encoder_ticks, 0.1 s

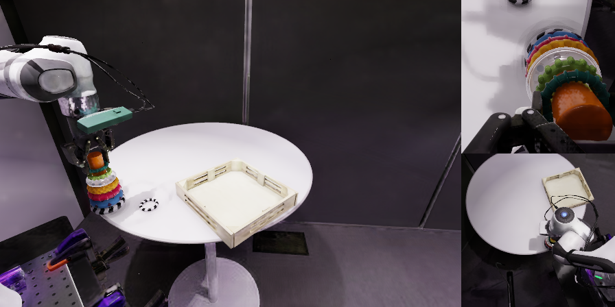R joints 13 -11 24 -157 12 146 -82, 312 229 154, -2 1 -100, -94 -33 2, 64. Camera 180 -485 528, 61 63 -48, 72 -69 0
2194,1925,2323,258,2190,3713,1110,64

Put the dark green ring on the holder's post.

2186,1939,2332,249,2165,3747,1131,23
